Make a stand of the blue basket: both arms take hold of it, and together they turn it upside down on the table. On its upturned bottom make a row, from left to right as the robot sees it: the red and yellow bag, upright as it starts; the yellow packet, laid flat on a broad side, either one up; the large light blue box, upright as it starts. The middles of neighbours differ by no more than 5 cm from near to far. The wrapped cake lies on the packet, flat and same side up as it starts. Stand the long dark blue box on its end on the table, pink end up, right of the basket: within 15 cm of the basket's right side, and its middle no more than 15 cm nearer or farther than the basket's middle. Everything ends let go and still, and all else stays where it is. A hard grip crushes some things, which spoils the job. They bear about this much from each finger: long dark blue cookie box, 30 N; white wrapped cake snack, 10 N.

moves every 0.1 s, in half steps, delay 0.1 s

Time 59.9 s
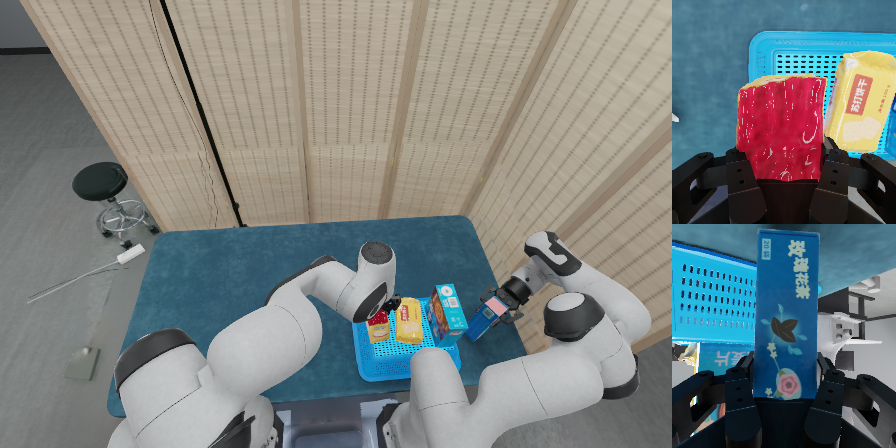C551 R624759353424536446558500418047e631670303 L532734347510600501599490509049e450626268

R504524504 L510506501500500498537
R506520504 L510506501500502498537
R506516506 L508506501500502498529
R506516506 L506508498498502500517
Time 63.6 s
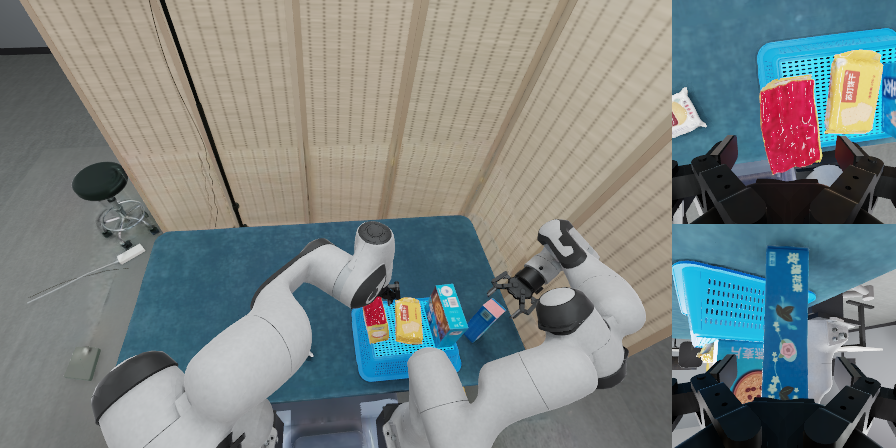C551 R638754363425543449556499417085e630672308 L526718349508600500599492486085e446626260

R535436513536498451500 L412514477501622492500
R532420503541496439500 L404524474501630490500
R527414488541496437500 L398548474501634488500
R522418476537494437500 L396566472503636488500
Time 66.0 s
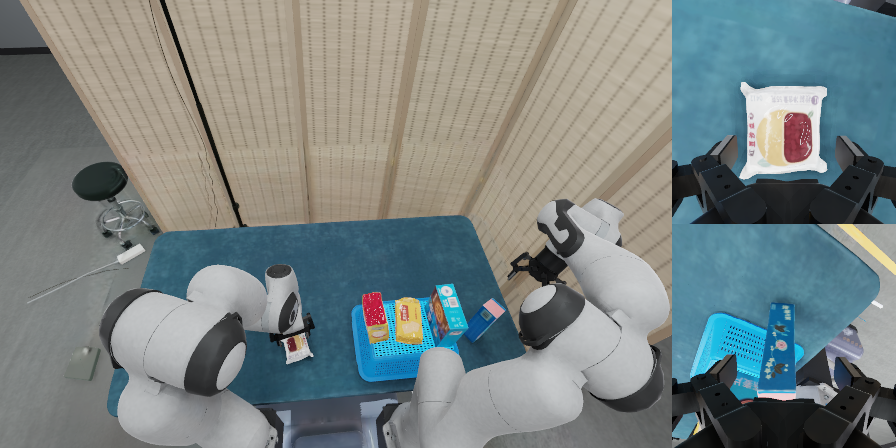C551 R647733366462589473557500418085e604637292 L468779343506597477405498468085e441625291

L504510498
L502508498
L500504500
hold
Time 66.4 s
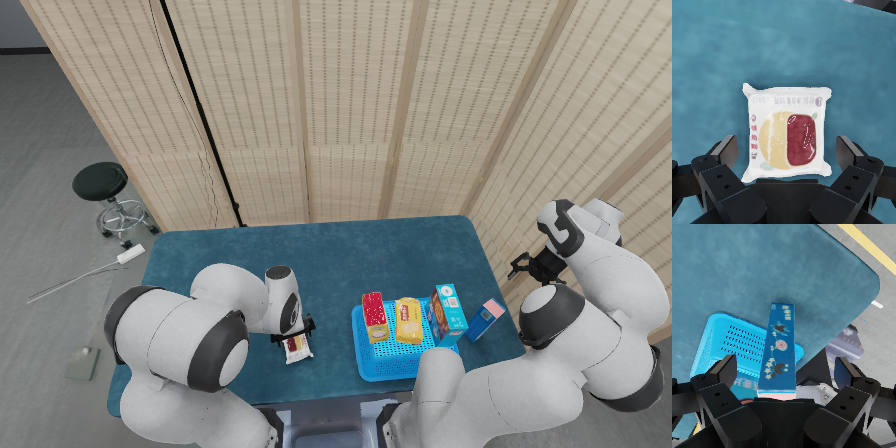C551 R647733366462589473557500418085e604637292 L469780342507597477405499468085e442625292

hold
L502496502
L502496502
R500502504
R500502504
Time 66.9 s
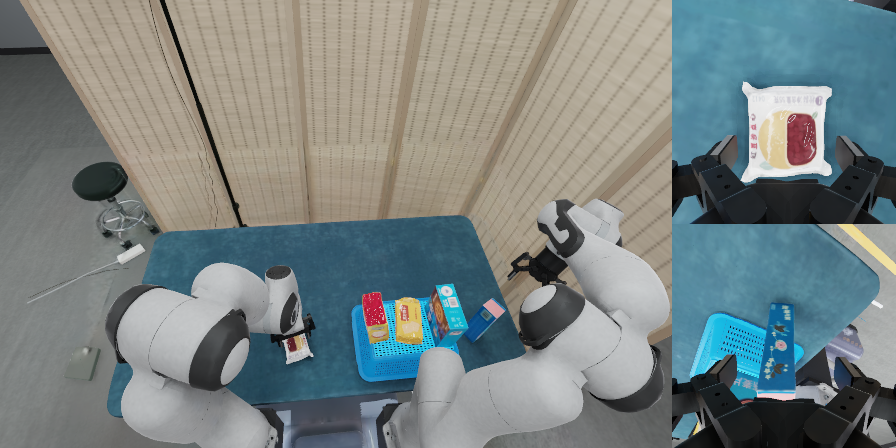C551 R647733366462589473557500418085e604637292 L469780343507597477405500467085e442625292

R500502504
hold
hold
hold
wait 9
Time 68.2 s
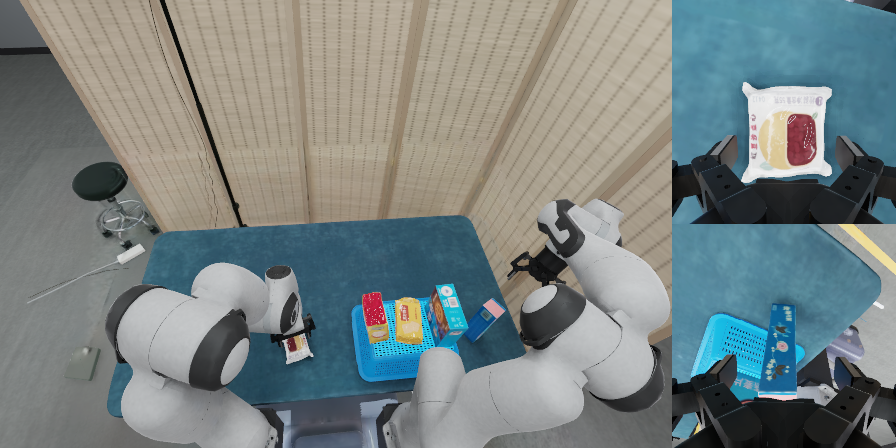C551 R647734366462589474557501418085e604637292 L469780343508597477406499467085e442626293

L500502500
L500504498
L500516494
L503530492
L503544488
L503558486
L501558486
L499552486
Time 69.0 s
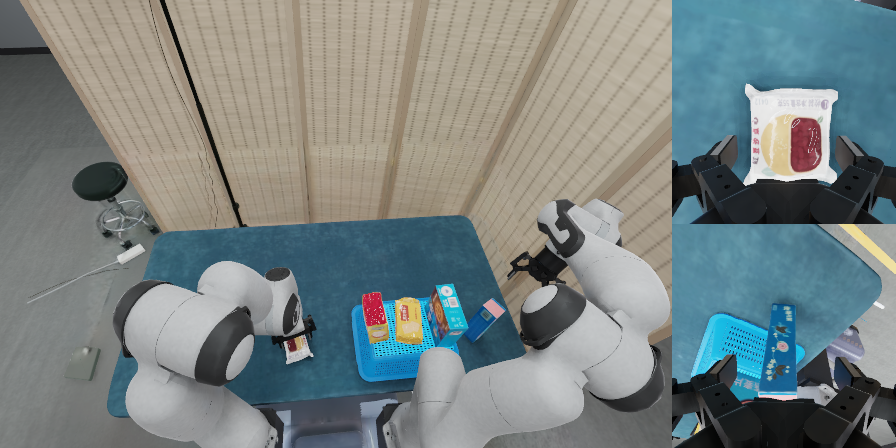C551 R647734366462589474557501418085e604637292 L470783342509597477406501466085e444626295

L497538492
L498526496
L500518500
L500514502
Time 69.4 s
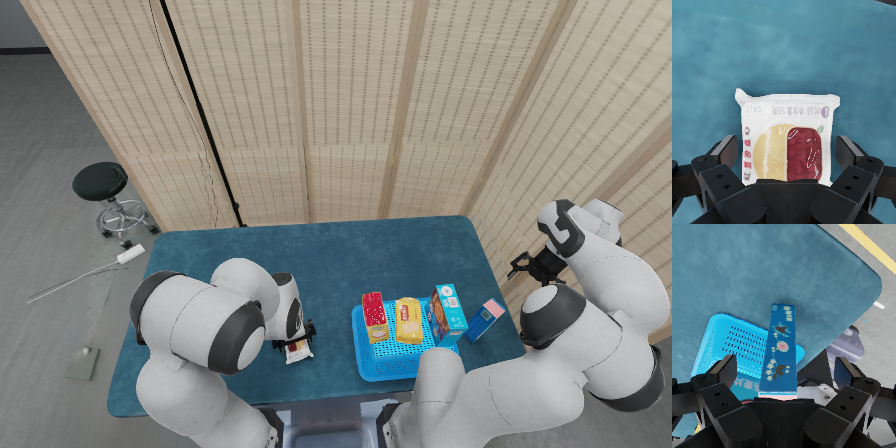C551 R647734366462589474557501418085e604637292 L470787340508597476406500467085e447627299

L500514502
L500514502
L500514500502502500481
L500512498502500500481
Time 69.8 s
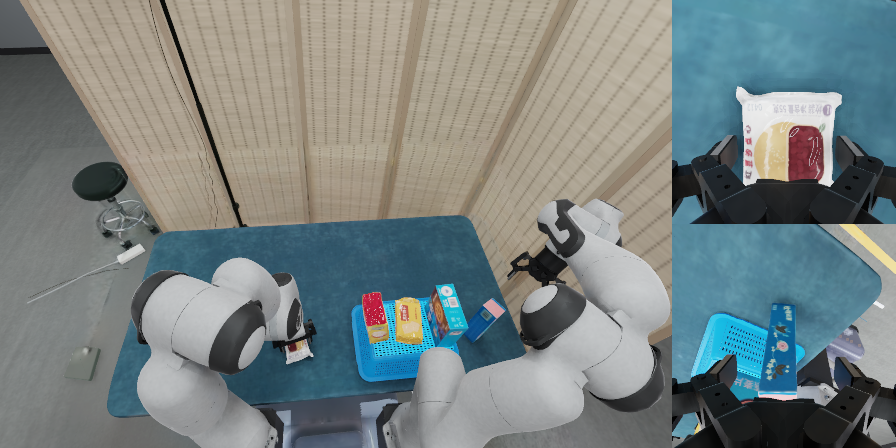C551 R647734366462588474557500418085e604637292 L470787341508597477406500467083e447628300

L498508498500500500482
L498504500
hold
hold
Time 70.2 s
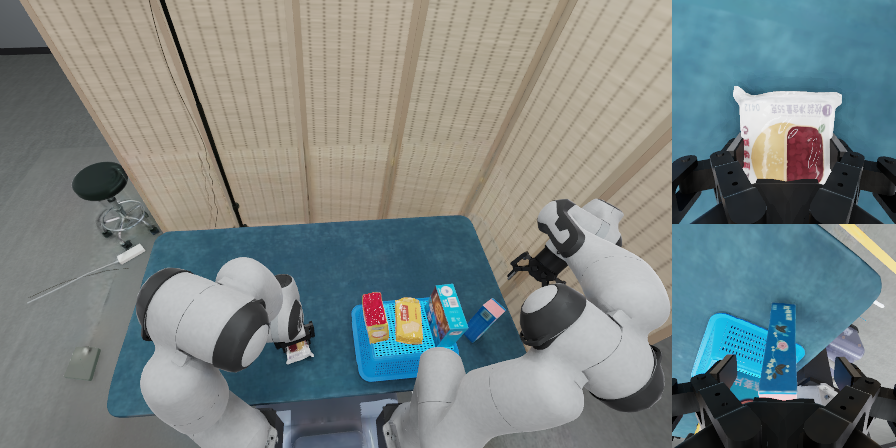C551 R647733366462588474557500418085e604637292 L470788340508597477406500467066e448628300

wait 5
L498498500
L498496500
L500480500
L500464500
L500430500
L498396500
L498360504
L496336506506496498500
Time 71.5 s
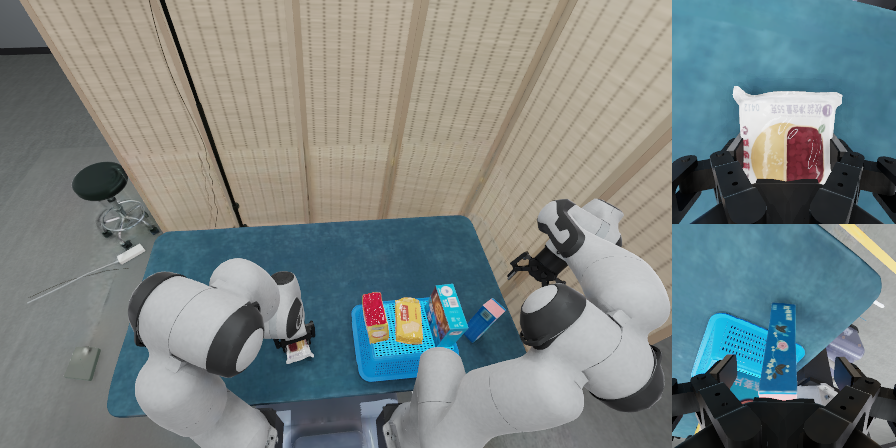C551 R647733366462588474557500418085e604637292 L471782340507596474405499469066e443626293

L492324503508496499500
L486324501508496501500
L484328499510496503500
L484334499510496505500
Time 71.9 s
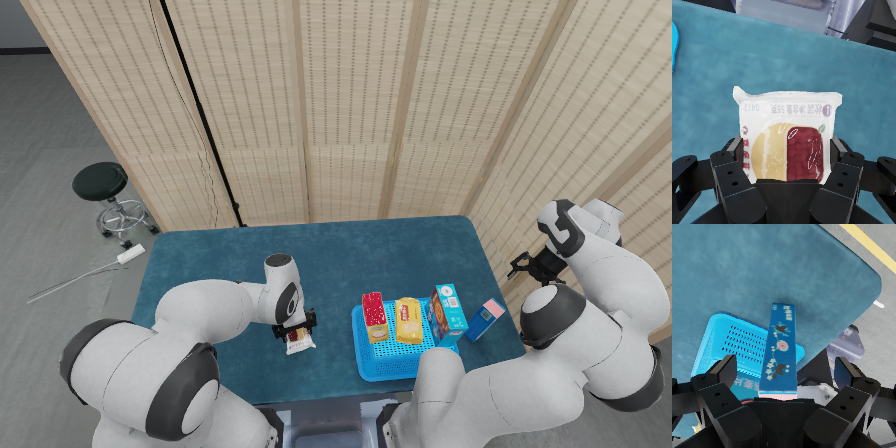C551 R647733366462588474557500418085e604637292 L473760341511596473405502468066e432625273

L502340500509488509500
L520344502509480511500
L554346506511464513500
L581348510511454515500
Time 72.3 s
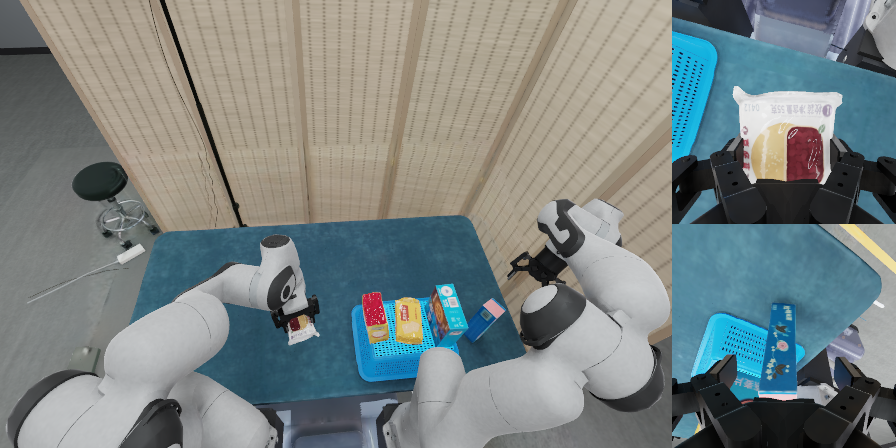C551 R647733366462588474557500418085e604637292 L478738342512596476408502462066e425627259

L615348511509442513500
L640350509507434509500
L652362510506430506500
L656376512504428506500
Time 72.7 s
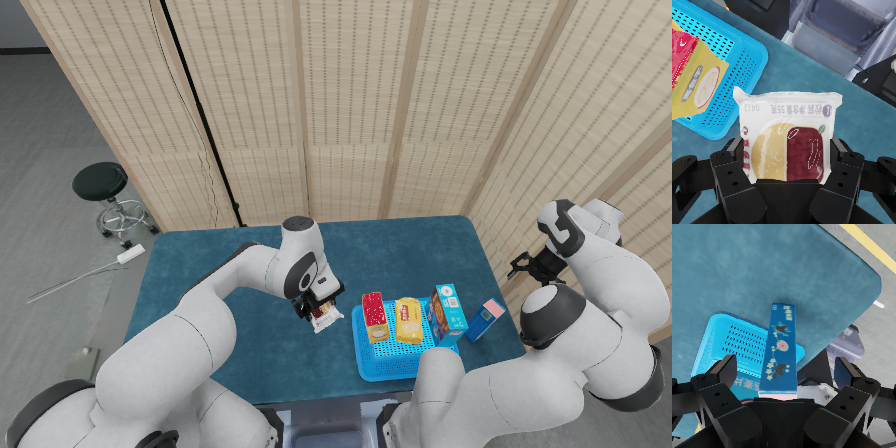C551 R647733366462588474557500418085e604637292 L498718344515598484423501436066e427627256

L655408516502428506500
L657434520500426504500
L658462526498426502500
L660478531498424500500
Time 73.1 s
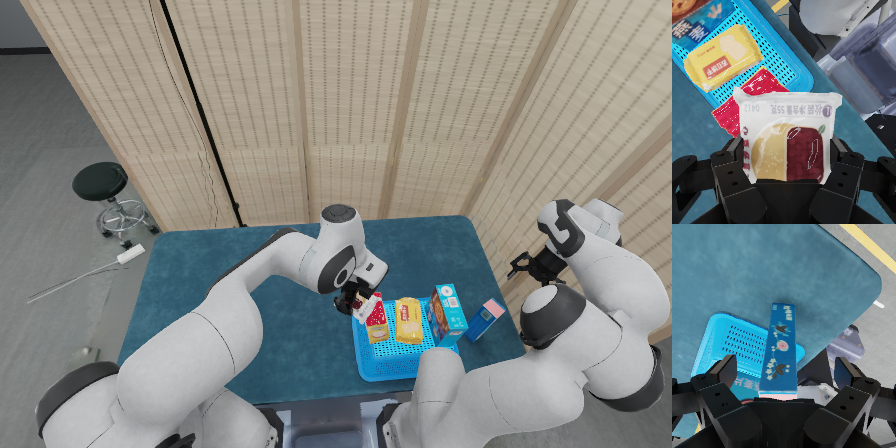C551 R647733366462588474557500418085e604637292 L524707344518598491449502414066e434626261

L658496534498424498500
L658508536498426498500
L646532536498430498500
L632552536500436498500
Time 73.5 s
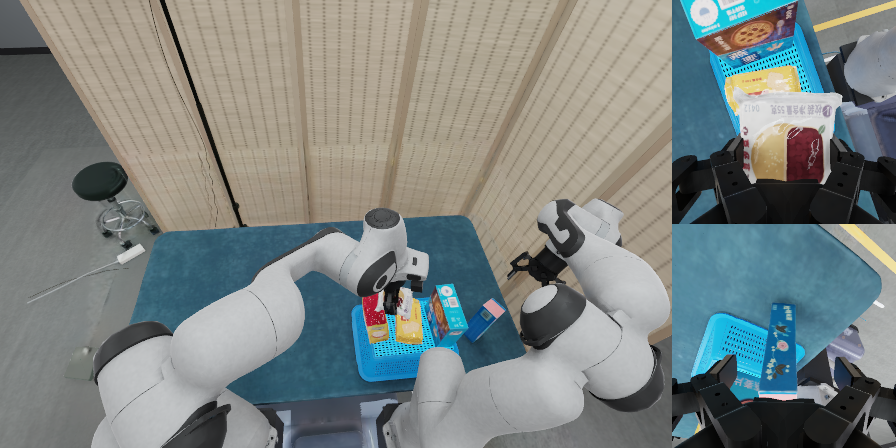C551 R647733366462588474557500418085e604637292 L549710346523597495483499402066e444625274

L599580538504448500500
L573598536504460502500
L540608531506472502500
L516610527508482505500
